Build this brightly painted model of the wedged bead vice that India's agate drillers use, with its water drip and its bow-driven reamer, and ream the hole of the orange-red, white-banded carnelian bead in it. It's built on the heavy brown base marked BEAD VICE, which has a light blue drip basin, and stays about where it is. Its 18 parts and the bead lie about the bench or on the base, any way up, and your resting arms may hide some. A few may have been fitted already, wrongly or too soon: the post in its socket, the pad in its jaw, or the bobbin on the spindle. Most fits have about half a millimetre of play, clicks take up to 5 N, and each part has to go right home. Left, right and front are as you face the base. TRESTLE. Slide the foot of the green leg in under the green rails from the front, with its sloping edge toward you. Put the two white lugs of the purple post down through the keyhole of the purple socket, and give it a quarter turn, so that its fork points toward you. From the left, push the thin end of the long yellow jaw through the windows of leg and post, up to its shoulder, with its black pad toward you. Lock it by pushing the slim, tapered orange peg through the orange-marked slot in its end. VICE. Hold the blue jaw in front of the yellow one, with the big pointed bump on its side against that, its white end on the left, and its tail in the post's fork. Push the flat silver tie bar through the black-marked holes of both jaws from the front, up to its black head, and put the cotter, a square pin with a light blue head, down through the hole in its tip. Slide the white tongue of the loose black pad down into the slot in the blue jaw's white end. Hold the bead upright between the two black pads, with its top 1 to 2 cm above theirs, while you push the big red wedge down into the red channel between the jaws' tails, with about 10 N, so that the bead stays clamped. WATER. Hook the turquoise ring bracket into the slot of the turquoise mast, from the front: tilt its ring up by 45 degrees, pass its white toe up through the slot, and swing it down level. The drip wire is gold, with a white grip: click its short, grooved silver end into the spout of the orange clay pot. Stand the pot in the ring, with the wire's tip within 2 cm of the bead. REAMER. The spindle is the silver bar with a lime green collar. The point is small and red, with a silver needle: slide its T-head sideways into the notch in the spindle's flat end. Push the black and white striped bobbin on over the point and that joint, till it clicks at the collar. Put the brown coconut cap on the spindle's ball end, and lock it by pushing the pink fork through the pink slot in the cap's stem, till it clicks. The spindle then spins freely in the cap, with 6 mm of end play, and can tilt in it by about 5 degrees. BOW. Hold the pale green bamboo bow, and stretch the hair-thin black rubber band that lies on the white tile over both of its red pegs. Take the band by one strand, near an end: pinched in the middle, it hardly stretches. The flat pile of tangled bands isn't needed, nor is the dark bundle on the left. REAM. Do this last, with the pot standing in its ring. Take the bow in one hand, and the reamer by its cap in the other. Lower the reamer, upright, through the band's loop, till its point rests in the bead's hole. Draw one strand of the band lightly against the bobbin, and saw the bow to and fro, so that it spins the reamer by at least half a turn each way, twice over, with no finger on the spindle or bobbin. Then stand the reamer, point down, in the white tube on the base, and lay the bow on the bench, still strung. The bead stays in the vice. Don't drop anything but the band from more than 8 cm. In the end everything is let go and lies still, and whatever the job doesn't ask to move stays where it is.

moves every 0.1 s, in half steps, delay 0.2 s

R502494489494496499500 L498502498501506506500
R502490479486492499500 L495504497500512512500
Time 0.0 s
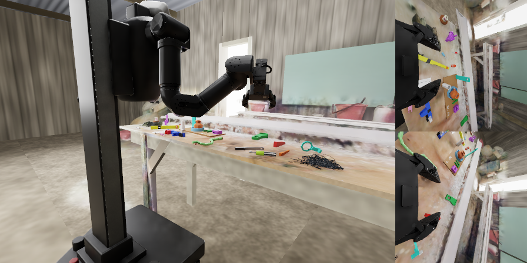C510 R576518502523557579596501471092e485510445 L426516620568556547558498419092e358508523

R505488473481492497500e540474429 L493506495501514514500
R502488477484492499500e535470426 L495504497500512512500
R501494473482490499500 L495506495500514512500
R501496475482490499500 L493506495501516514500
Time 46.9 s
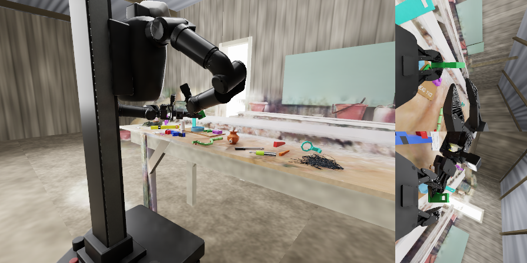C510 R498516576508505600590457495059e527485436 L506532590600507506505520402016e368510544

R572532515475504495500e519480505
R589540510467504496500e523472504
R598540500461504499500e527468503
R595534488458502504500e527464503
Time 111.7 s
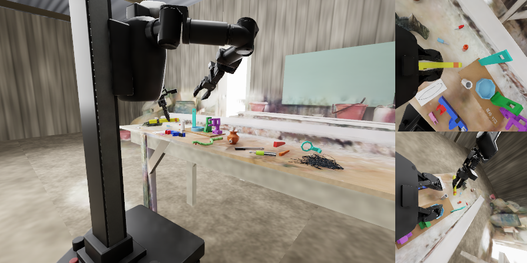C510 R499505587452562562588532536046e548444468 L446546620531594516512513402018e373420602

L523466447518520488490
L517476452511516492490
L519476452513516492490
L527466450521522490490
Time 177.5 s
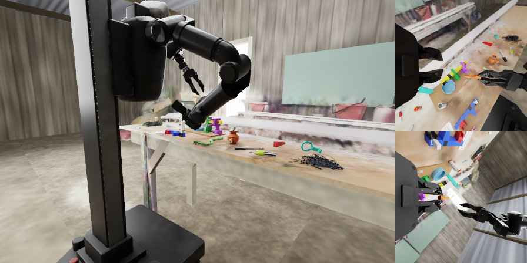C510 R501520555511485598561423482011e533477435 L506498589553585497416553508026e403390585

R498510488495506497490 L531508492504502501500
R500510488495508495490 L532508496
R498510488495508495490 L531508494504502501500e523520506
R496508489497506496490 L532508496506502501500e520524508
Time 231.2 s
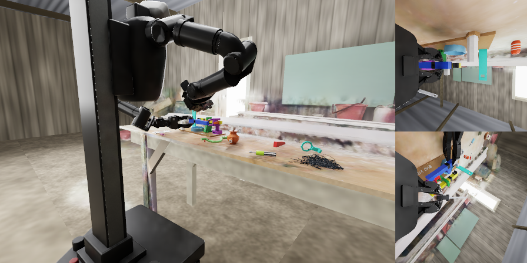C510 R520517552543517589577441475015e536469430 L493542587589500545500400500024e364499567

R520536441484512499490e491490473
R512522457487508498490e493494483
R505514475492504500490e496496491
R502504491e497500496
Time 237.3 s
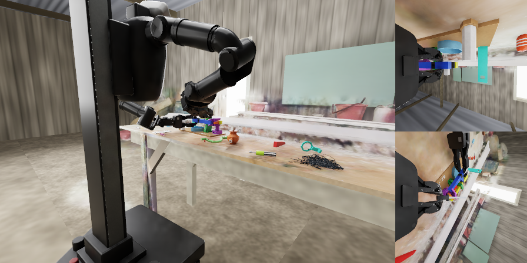C510 R517529541544535583589467467016e532468422 L499542593589500545500400500024e369499571

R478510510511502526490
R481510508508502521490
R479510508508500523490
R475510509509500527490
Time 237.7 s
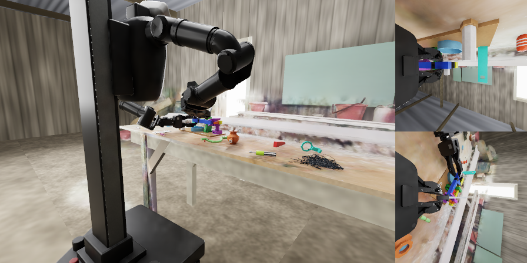C510 R513531543538535585592485465016e530470422 L499542593589500545500400500024e369499571

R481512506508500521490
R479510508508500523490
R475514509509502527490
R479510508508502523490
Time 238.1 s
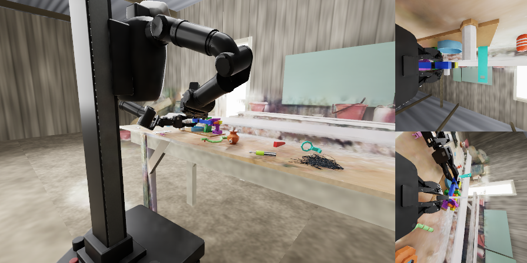C510 R509532545532535588593503464016e529473422 L499542593589500545500400500024e369499571

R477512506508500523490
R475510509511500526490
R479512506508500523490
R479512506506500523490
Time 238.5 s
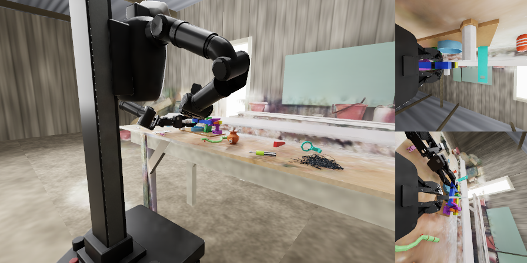C510 R504533548527533590591523465016e526476422 L499542593589500545500400500024e369499571

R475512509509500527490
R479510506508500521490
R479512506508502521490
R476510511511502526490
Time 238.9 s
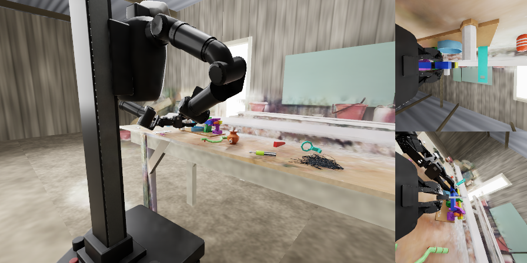C510 R500534549521531593585541467016e523480422 L499542593589500545500400500024e369499571

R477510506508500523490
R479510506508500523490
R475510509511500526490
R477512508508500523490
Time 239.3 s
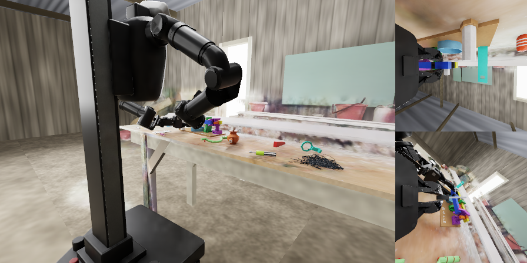C510 R496536551517528595576557470015e520484423 L499542593589500545500400500024e369499571

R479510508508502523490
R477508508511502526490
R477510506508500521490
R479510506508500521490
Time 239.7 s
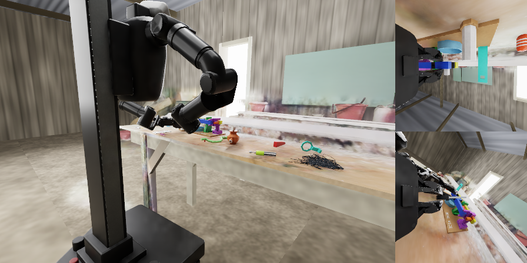C510 R491537554513523596564572474015e516488424 L499542593589500545500400500024e369499571

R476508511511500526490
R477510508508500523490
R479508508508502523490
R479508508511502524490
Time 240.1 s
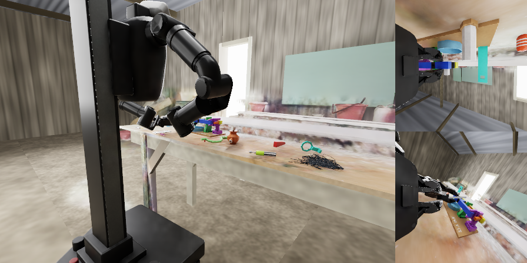C510 R486538556509518598551584480015e512492425 L499542593589500545500400500024e369499571

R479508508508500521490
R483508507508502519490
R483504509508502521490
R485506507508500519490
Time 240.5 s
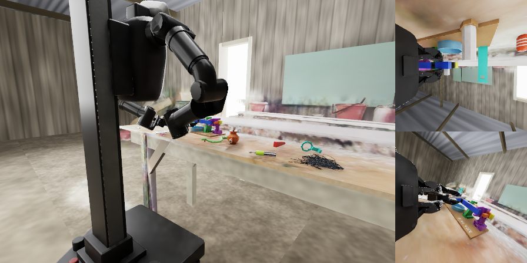C510 R482540558507513599536592485015e508495426 L499542593589500545500400500024e369499571

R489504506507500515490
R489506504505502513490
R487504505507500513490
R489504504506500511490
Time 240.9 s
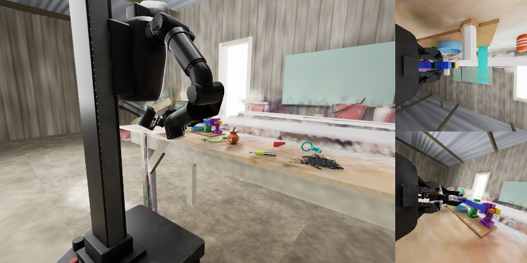C510 R479540559507509599524597490015e505498427 L499542593589500545500400500024e369499571

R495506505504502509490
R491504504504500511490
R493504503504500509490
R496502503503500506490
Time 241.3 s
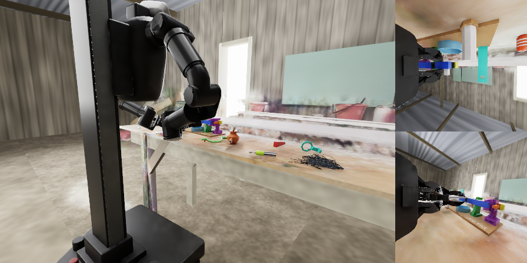C510 R477541560506505600515599494015e503499428 L499542593589500545500400500024e369499571

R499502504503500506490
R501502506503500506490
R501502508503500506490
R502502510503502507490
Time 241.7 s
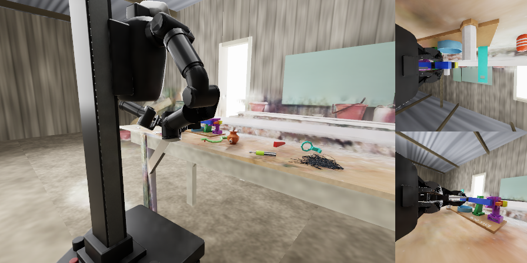C510 R476542561506503600510599496015e501500429 L499542593589500545500400500024e369499571

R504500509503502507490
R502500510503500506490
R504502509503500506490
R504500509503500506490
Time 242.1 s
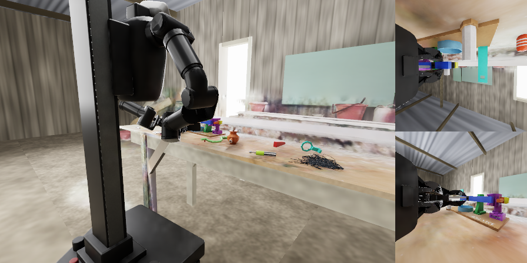C510 R475542563506502600505600498015e500501430 L499542593589500545500400500024e369499571

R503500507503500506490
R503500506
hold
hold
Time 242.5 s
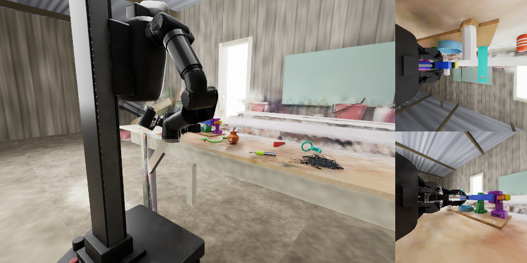C510 R476542564506500600501600500015e500502431 L499542593589500545500400500024e369499571

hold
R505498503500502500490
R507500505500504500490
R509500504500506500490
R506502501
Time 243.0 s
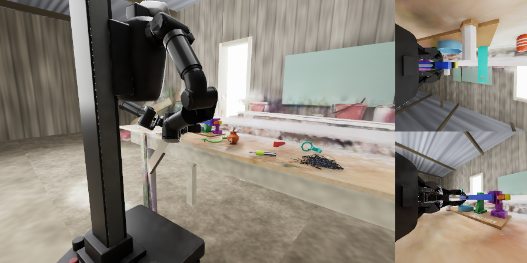C510 R476542565507500600501600500015e500502431 L499542593589500545500400500024e369499571

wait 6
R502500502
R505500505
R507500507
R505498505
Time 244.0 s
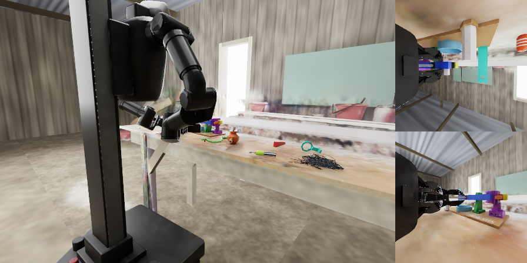C510 R477542565509500600501600500016e499503432 L499542593589500545500400500024e369499571

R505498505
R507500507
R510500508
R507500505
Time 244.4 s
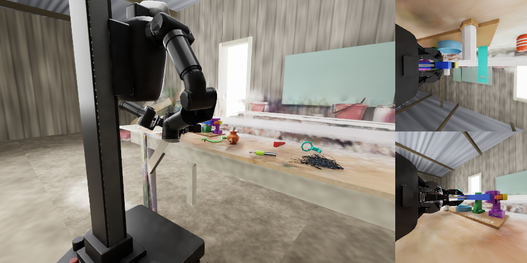C510 R478542566509500600501600500016e499503432 L499542593589500545500400500024e369499571

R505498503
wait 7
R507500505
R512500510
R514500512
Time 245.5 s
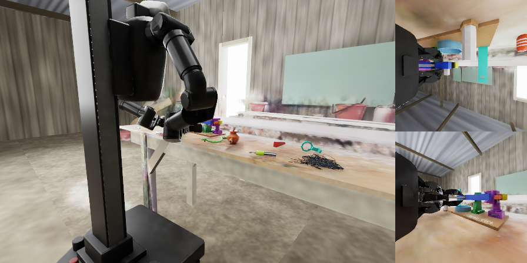C510 R479542567509500600500600500016e500503433 L499542593589500545500400500024e369499571

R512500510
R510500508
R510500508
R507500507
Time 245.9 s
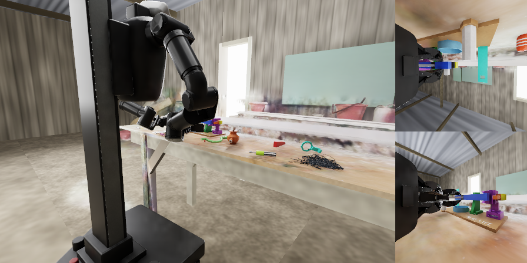C510 R482542569509500600500600500016e501503434 L499542593589500545500400500024e369499571

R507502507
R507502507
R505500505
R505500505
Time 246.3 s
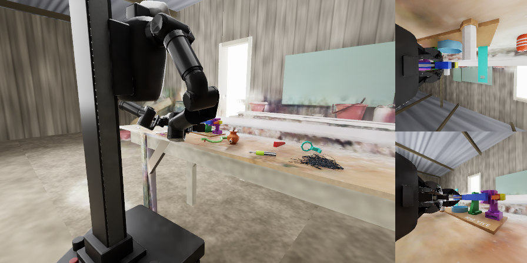C510 R484542570509500600501600500016e501503435 L499542593589500545500400500024e369499571

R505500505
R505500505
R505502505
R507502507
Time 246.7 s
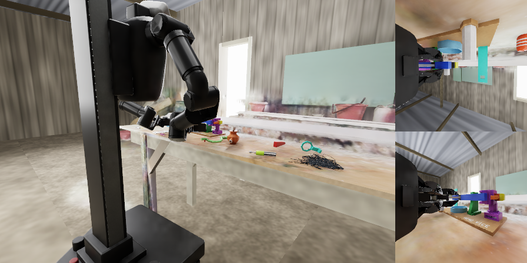C510 R485542571509500600501600500016e502503435 L499542593589500545500400500024e369499571

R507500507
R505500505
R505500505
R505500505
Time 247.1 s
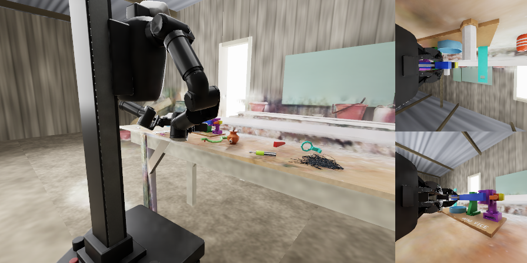C510 R486542573509500600501600500016e502503436 L499542593590500545500400500024e369499571

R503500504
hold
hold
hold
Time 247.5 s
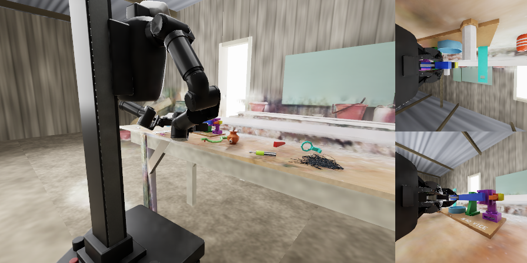C510 R487542573509500600501600500016e503503436 L499542593590500545500400500024e369499571

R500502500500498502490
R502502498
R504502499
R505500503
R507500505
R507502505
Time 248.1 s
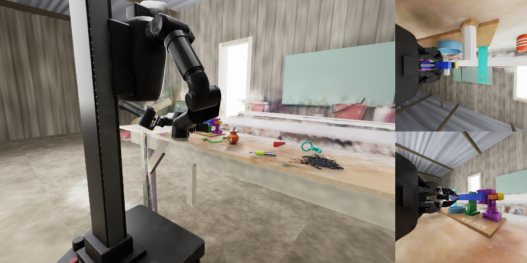C510 R488542574508500600500600500016e503503437 L499542593589500545500400500024e369499571

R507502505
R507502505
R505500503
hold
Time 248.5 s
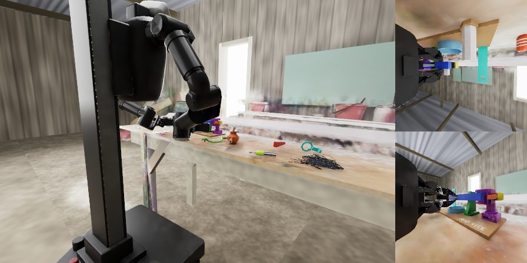C510 R489542575508500600500600500016e504503437 L499542593589500545500400500024e369499571

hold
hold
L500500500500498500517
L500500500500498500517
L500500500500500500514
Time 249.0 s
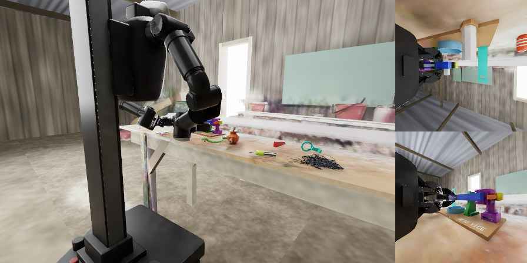C510 R489542575508500600500600500016e504503437 L499542593589500545500400500025e369499571

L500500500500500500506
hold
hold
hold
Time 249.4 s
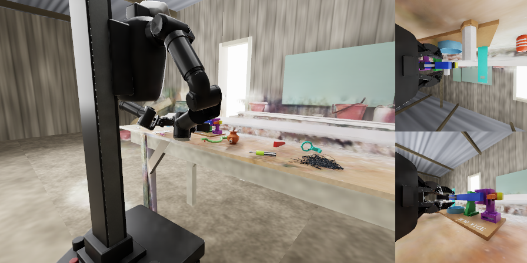C510 R489542575508500600500600500016e504503438 L499542593589500545500400500039e369499571

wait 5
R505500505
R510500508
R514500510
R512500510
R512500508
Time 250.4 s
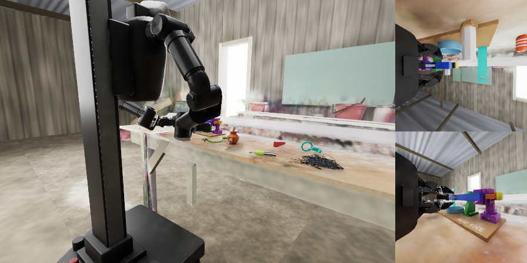C510 R490542576508500600500600500016e504502438 L499542593589500545500400500040e369499571

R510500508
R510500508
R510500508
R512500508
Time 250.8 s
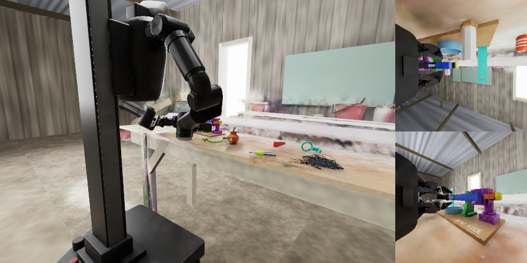C510 R492542577508500600500600500016e505502439 L499542593589500545500400500040e369499571

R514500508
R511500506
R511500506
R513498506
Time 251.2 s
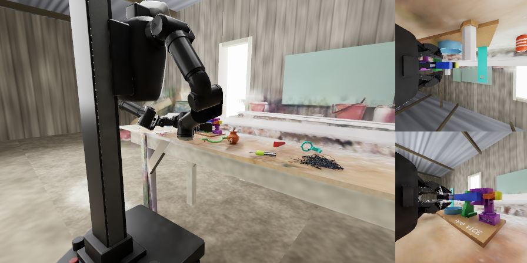C510 R493542578507500600500600500015e505502440 L499542593589500545500400500040e369499571

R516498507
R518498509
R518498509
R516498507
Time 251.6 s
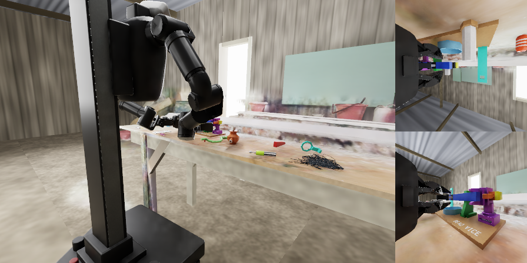C510 R493542579507500600499600500015e506502440 L499542593589500545500400500040e369499571

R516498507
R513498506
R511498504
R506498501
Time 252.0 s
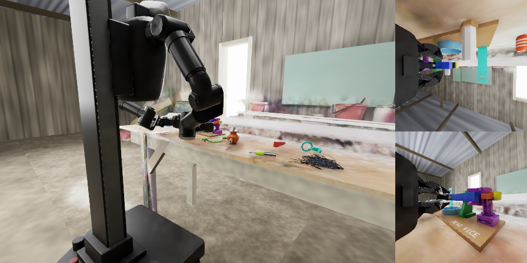C510 R495542580507500600499600500015e506502441 L499542593589500545500400500040e369499571

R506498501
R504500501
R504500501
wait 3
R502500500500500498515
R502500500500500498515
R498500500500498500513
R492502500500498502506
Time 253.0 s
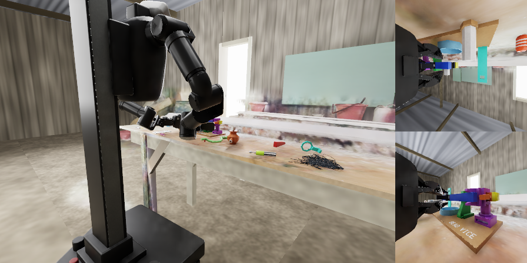C510 R497542581509500600500600500020e506503441 L499542593589500545500400500040e369499571

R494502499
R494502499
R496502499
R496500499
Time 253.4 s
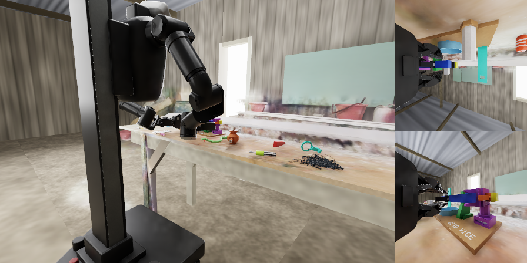C510 R496542581508500600500600500030e506502441 L499542593589500545500400500040e369499571

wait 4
L480500490e484498499
L440500471e452490495
L428504465e444488492
L457510478e469492496
L489502494
hold
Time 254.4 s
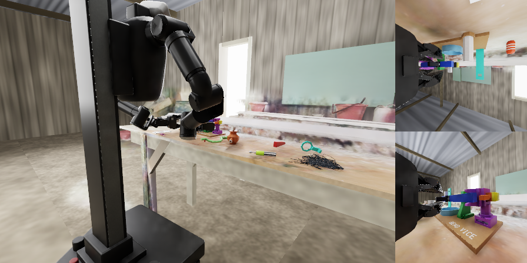C510 R496542580508500600500600500030e506502441 L490542589589500545500400500040e362497570

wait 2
L504492499504502497500e501496506
L514468501513510493500e503488518
L527440503524522487500e507476535
L533414504536532483500e508462551
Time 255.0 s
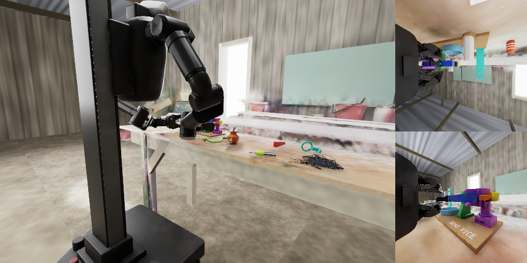C510 R496542580508500600500600500030e506502441 L490540588590498544498400498040e362496571

L532404498543540482500e509450561
L521402492550546483500e509438568
L504414489553550488500e505426568
L482432493554554494500e500416565
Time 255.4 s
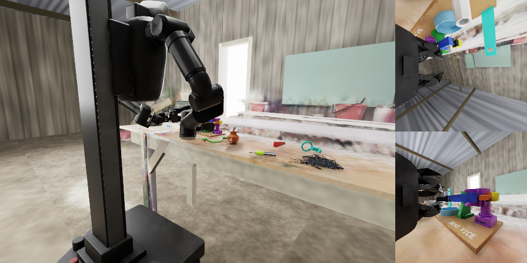C510 R496542580508500600500600500030e506502441 L496522586596477516481405475040e363488581

L460454503553554500500e495408558
L440474526550548509500e487406549
L422488541546542516500e481406538
L409496560541534521500e475412527
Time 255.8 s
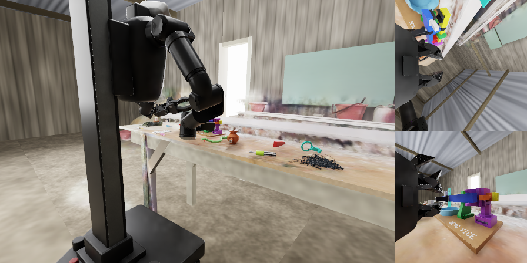C510 R496542580508500600500600500030e506502441 L491509583592476468463420453040e363472593

L404500573533526526500e470420516
L405496579527518525500e469432508
L410492576521512525500e472444501
L423492565514506522500e475456499
